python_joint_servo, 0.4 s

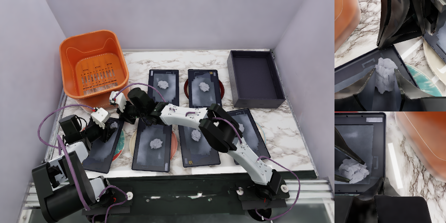R joints 56 143 109 5 -19 -11, 327 267 48, 19 87 -46, 98 -21 0, 2. L joints 23 75 20 12 56 37, 283 295 57, 70 -60 -39, -65 -76 1, 29. Camera -102 76 851, 49 -2 -87, -4 -100 0
right.servo_j([0.969, 2.494, 1.909, 0.080, -0.338, -0.189])
right.gripper.move(0.002)
left.servo_j([0.404, 1.307, 0.345, 0.211, 0.986, 0.650])
left.gripper.move(0.029)

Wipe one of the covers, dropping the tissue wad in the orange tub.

right.servo_j([0.964, 2.493, 1.913, 0.076, -0.346, -0.190])
right.gripper.move(0.000)
left.servo_j([0.354, 1.144, 0.369, 0.029, 0.911, 0.581])
left.gripper.move(0.024)
